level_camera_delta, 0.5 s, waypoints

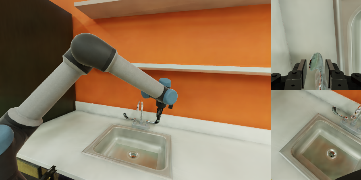R 194 327 782, 2 94 34, -39 32 -86, 26. Camera 456, 1 17 99, 100 -5 0

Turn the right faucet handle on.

R499532511500502501500
